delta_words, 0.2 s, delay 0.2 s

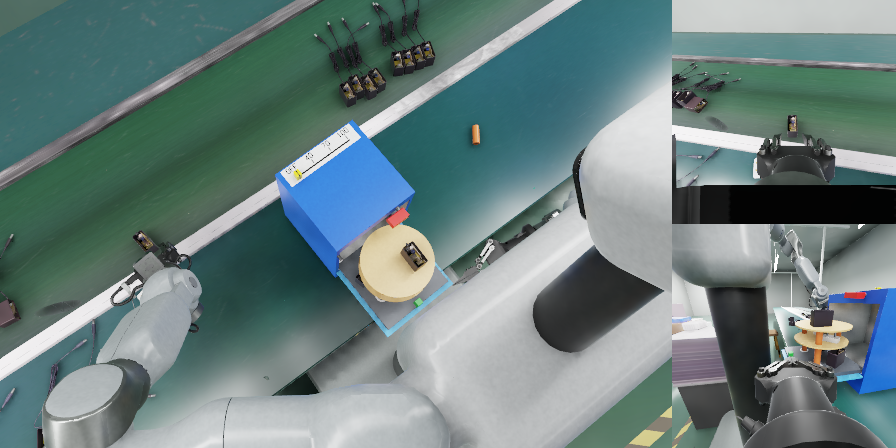R 264 1117 203, -86 24 -46, -47 0 88, 0. L -396 1182 282, -44 77 46, 73 0 69, 49. Camera 1242, 1 96 28, 100 -1 0

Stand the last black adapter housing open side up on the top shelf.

R right 0 tipaway 0 L left 5 down 6 away 7 tipaway 0 close 1
